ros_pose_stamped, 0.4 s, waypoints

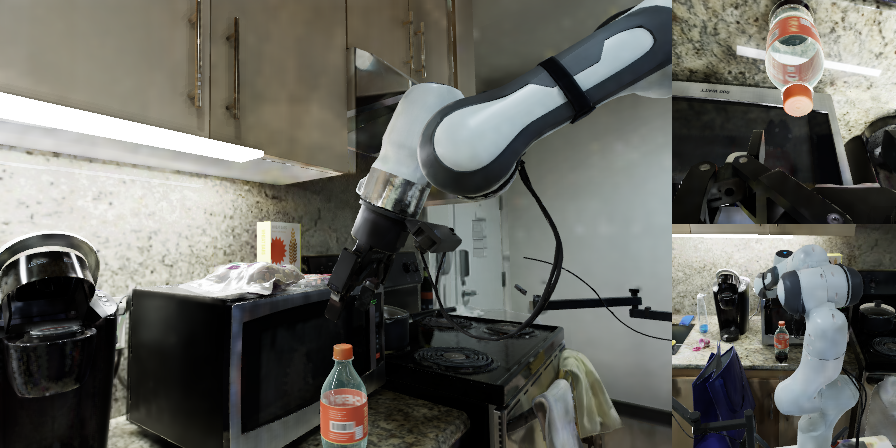R 586 23 273, 42 -1 -91, 2 100 0, 88. Camera 321 524 375, 49 -87 6, -87 -49 -1
pose: {position: {x: 0.5865, y: 0.0231, z: 0.2727}, orientation: {x: 0.007, y: 0.976, z: -0.003, w: 0.216}}
gripper: {position: 0.0876}

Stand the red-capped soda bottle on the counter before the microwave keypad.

pose: {position: {x: 0.6038, y: 0.0095, z: 0.2153}, orientation: {x: 0.007, y: 0.976, z: -0.003, w: 0.216}}
